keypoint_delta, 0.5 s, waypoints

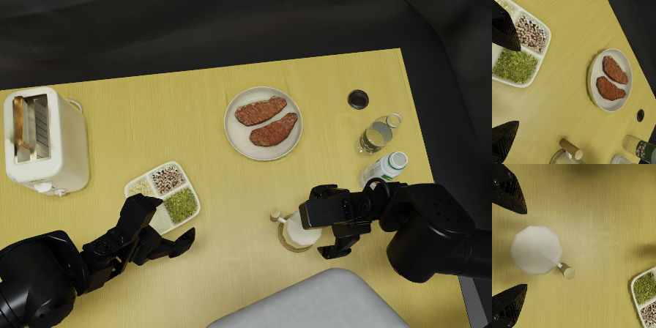R 148 878 98, -34 94 -5, -15 0 99, 92. L -149 884 126, 45 76 47, 76 -5 -64, 91. Camera 1017, 0 96 26, 100 0 0

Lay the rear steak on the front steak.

R510461502499500501499499501 L500500500503500497496500503
